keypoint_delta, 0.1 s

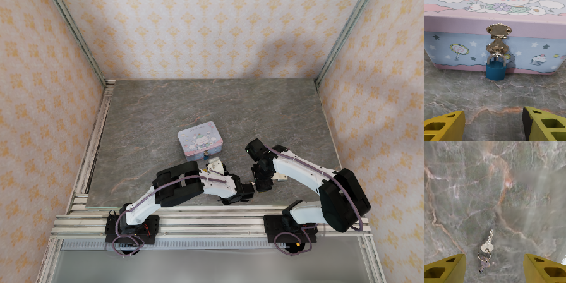R 199 918 326, -2 100 1, 16 1 -99, 44. L 4 930 390, -35 44 83, 91 -5 41, 47. Camera 963, 1 87 49, 100 -1 0

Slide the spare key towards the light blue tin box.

R501498495502501490499499499 L496498503491490501498481506
